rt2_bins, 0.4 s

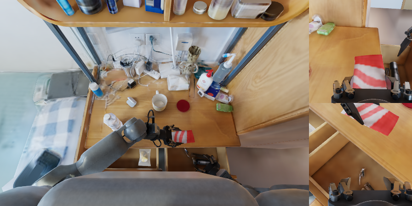R 122 -244 29, 43 23 -87, 65 -75 13, 69. L 235 -153 59, 1 -82 -57, -100 -5 6, 67. Camera 113 -7 834, 38 0 -93, 1 -100 0

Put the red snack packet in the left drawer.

0 128 128 128 128 128 128 55 122 167 131 116 152 199 78
